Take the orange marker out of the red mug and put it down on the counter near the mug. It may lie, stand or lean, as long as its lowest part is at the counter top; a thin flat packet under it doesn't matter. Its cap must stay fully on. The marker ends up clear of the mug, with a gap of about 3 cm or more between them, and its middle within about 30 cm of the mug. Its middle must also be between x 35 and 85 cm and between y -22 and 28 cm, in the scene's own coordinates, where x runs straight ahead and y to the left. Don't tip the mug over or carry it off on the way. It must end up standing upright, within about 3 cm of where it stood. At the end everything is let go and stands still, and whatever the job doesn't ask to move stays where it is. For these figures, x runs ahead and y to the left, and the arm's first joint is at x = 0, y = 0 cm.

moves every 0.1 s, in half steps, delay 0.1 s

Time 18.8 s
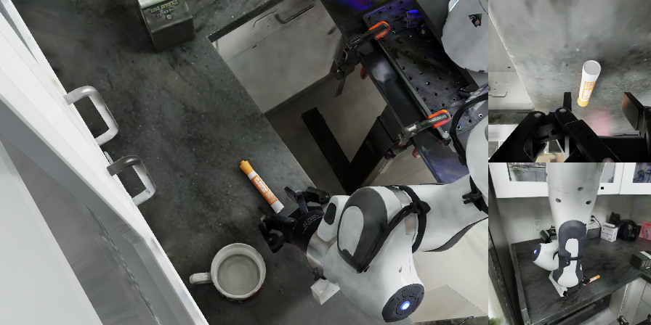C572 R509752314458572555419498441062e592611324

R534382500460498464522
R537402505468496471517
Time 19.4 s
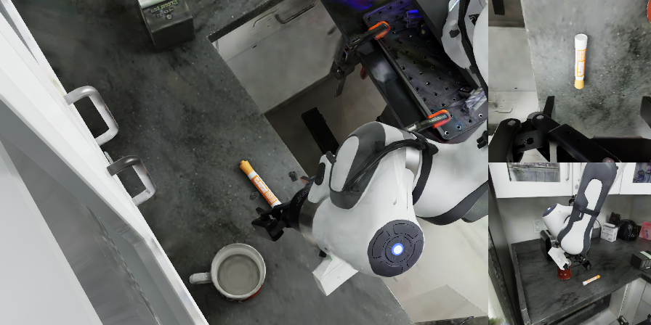C572 R511733311471588538418498443088e589591345

R523498508498494493500
R517498506498496493500
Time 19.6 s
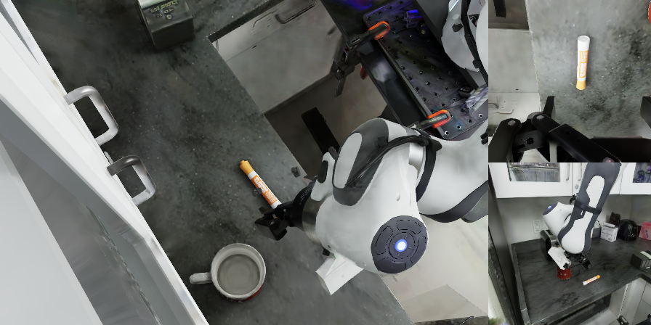C572 R512732311471588537418498442088e589590346

R512496507498496493500
R511494506498496495500
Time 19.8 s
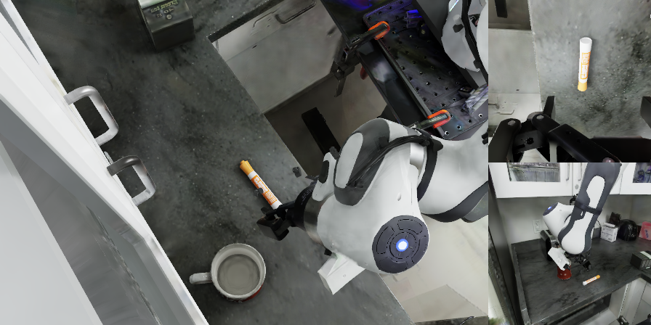C572 R513733312472588537419499442088e589590346

R507492505
R505494504
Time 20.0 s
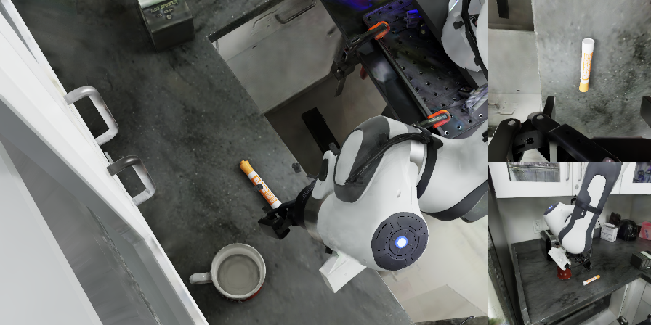C572 R514732312473589537419500441088e589590347

R504496501
hold
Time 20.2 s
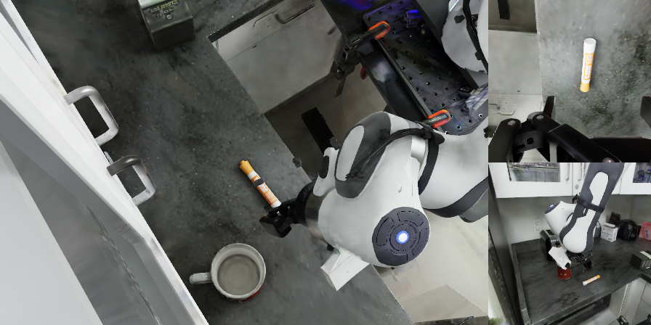C572 R514732312473589536420500441088e589589348

hold
hold
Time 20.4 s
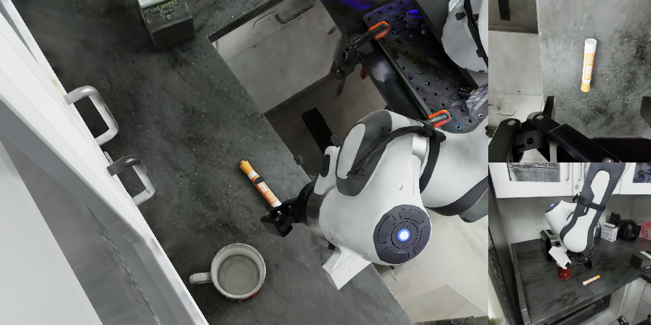C572 R515732312474590536420500441088e589589348

R496502500
R496502500
R496502500
R496502500
R496502500
R496502499
R496502499
R496502499
R496502499
R496502499
R496502499
R496502499
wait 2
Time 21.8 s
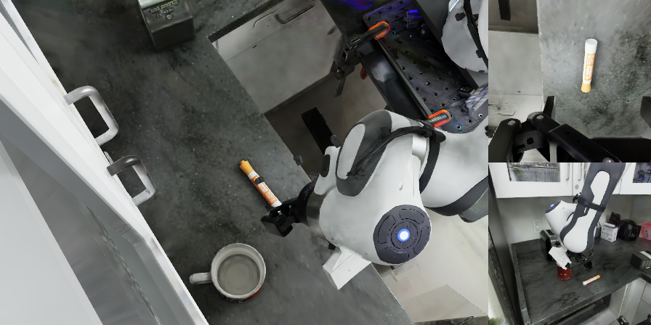C572 R515732312474590536420500441088e589589348

R496498499
R496498499
hold
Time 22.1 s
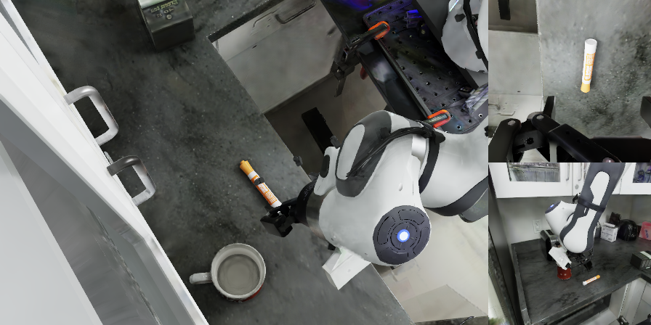C572 R514732312473590536420500440088e589589348

hold
hold
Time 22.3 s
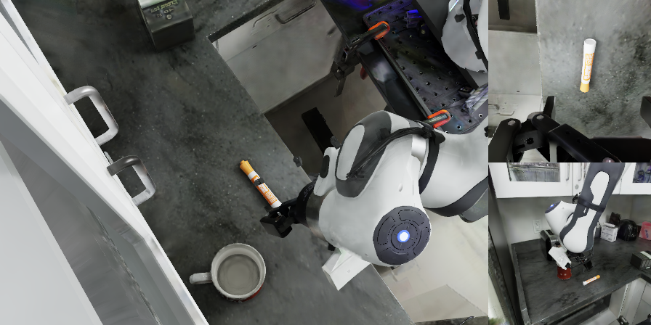C572 R514732312473589536420500440088e589589348

hold
hold
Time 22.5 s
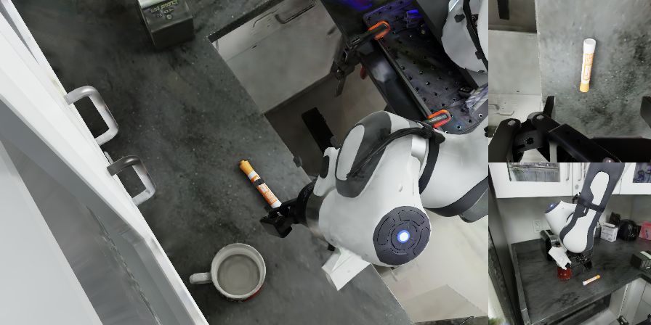C572 R514732312473589536420500440088e589589348

hold
hold
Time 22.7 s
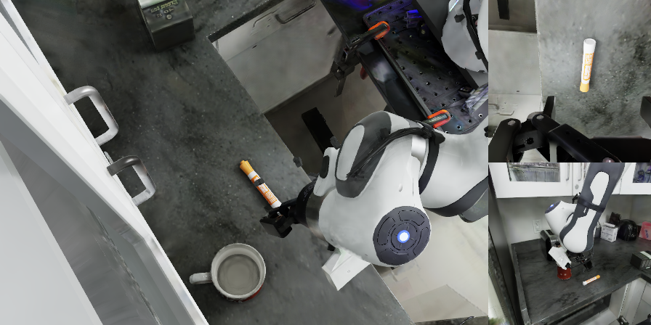C572 R514732312473589536420500440088e589589348

hold
hold
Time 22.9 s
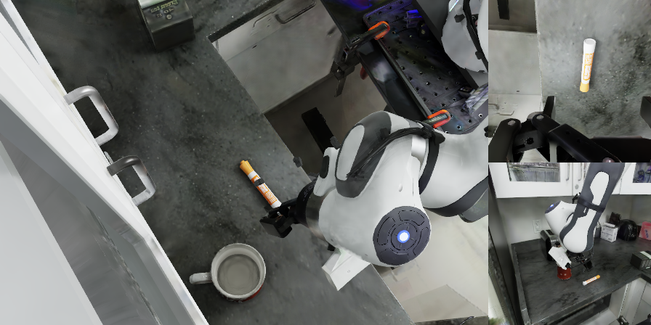C572 R514732312473589536420500440088e589589348

hold
hold
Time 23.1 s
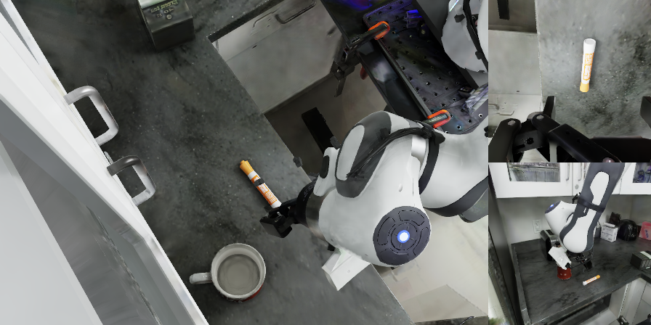C572 R514732312473589536420500440088e589589348

hold
hold
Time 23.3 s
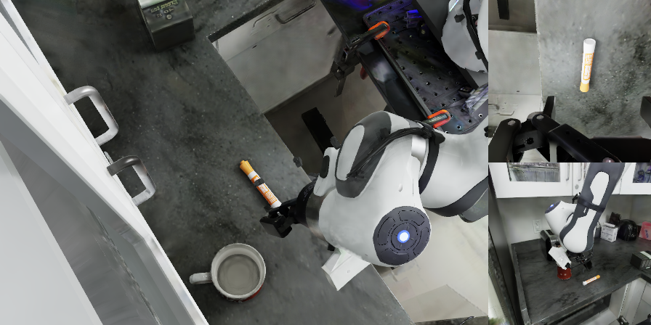C572 R514732312473589536420500440088e589589348

done
